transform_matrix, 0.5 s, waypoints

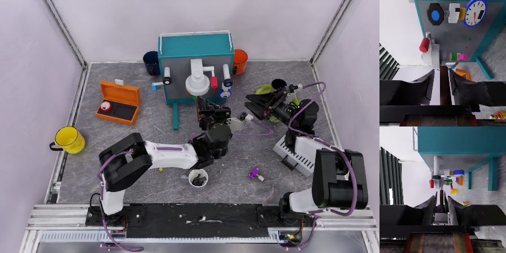R 350 -177 228, 70 72 0, 0 1 -100, 37. L 335 -10 236, 100 7 -2, -2 -1 -100, 40. Camera -162 11 952, 49 3 -87, 1 -100 -2
right matrix: 0.719 -0.004 0.695 0.350 -0.695 0.006 0.719 -0.177 -0.007 -1.000 0.002 0.228; gripper: 0.037
left matrix: 0.068 -0.022 0.997 0.335 -0.998 -0.014 0.068 -0.010 0.012 -1.000 -0.023 0.236; gripper: 0.040

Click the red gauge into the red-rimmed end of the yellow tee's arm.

right matrix: 0.719 -0.003 0.695 0.351 -0.695 0.007 0.719 -0.177 -0.007 -1.000 0.002 0.229
left matrix: -0.150 0.008 0.989 0.310 -0.989 -0.017 -0.150 -0.020 0.016 -1.000 0.010 0.236; gripper: 0.074
